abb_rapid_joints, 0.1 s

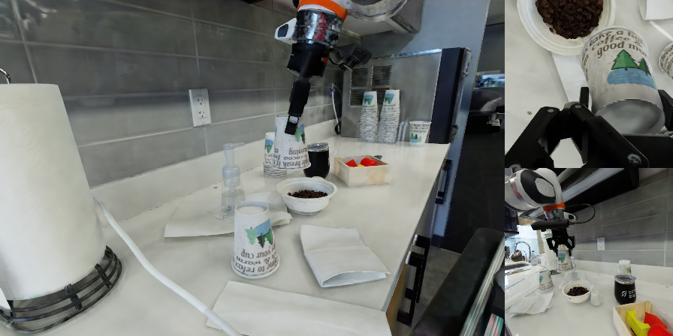R joints 35 -28 -16 -151 -3 138 -20, 416 167 222, 20 18 -96, -68 74 0, 66. Camera 44 558 302, 76 -58 -30, -62 -79 -6
MoveAbsJ [35.3,-27.8,-15.7,-150.8,-2.8,138.5,-20.4], vmax, fine, tool0;
g_MoveTo 65.9;

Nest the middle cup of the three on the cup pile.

MoveAbsJ [35.7,-29.6,-16.4,-149.8,-2.4,135.9,-22.3], vmax, fine, tool0;
g_MoveTo 65.3;
